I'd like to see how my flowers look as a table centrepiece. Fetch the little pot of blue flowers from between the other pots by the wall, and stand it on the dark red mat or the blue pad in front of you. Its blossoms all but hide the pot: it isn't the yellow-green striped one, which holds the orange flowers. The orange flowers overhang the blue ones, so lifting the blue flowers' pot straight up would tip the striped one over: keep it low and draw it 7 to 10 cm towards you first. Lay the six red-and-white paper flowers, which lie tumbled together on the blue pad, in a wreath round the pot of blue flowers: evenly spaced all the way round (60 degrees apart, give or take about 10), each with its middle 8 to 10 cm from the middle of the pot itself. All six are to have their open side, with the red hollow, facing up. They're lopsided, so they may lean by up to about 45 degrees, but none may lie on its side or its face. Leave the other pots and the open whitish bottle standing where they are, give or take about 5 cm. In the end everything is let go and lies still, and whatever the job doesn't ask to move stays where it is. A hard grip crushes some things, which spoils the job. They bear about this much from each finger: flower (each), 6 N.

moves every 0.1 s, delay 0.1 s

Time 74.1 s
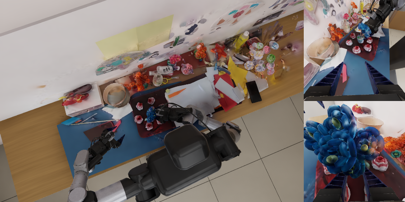C580 R497859292415553509510500599041e616819258 L451834261558554561572500431071e422743178

R500500500500500500490
R500500500
R500500500500500500504
R500501501
R500502502500500500490
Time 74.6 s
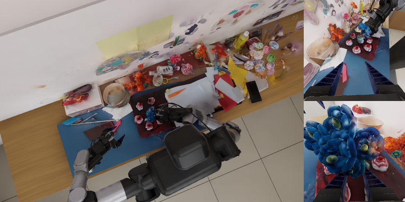C580 R497859292415552509510500599041e615819258 L451834261558554561572500431071e422743178

R500504502
R500504502500500500504
R500504502
R500504502500500500490
R501504501
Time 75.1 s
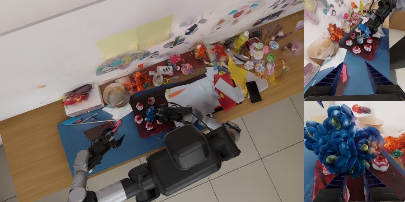C580 R497861292415552509510500599041e615819258 L451834261558554561572500431071e422743178

R501504501500500500504
R501504501
R501505500500500500490
R501505500
R501505500500500499504
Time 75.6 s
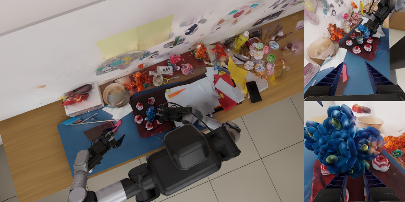C580 R497862292415552509510500599041e615820258 L451834261558554561572500431071e422743178

R501505501
R501505500500500500490
R500500500
R500500500500500500504
hold
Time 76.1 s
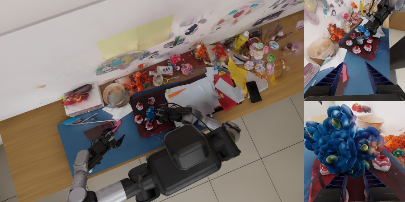C580 R497863292415552509510500599041e615820258 L451834261558554561572500431071e422743178

R500500501500500500490
hold
R500501501500500500518
R500501501500500500518
R508496500500500500512
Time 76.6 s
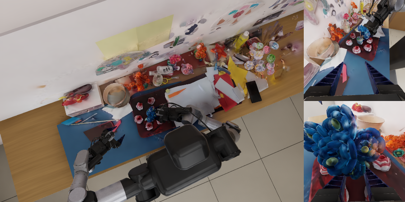C580 R497863292415552509510500599056e617819258 L451834261558554561572500431071e422743178

R515491499
R523487499
R526485498
R532482497
R535479496
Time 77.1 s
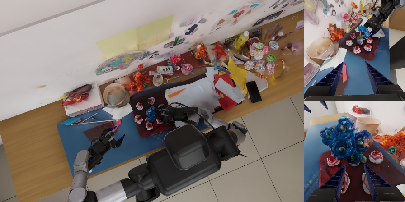C580 R508856291415552508510500600057e626812257 L451834261558554561572500431071e422743178

R537477497
R539476496
R529482498
R519489498
R509494499
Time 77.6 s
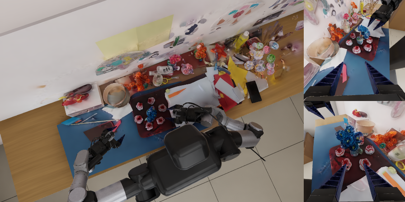C580 R524847290415552508510500600057e641799255 L451834261558554561572500431071e422743178

R503499500
hold
hold
R508500512500505500500
R516501523500510500500
R523503534500515500510
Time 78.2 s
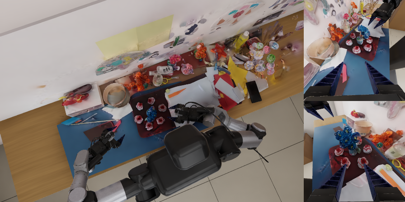C580 R527846294415552514516500599057e642797252 L451834261558554561572500431071e422743178

R526503539500517500510
R529503541500518500511
R529503542501518500507
R529503542501518500509
R529502542500518500506
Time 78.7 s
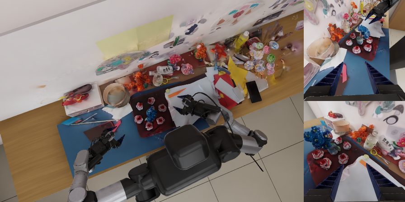C580 R542847317425551543549500587076e640800243 L451834261558554561572500431071e422743178

R529503541500518500509
R529503541500518500507
R528502541500518500510
R528501542501517500507
R528501542501517501509
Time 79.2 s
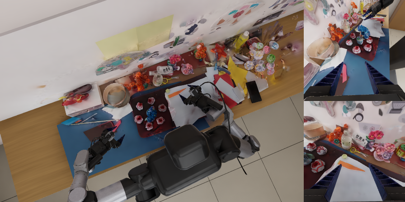C580 R557849338442551564574499567091e632808239 L451834261558554561572500431071e422743178

R529502542500518501506
R526502539500517500509
R525501537500516500506
R517500526500511501505
R511500516500507501500
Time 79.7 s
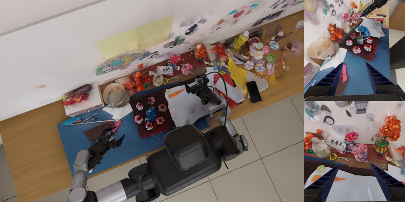C580 R568849354459550576588500547101e623816241 L451834261558554561572500431071e422743178

R506501507500503500500
R502501503
hold
hold
hold
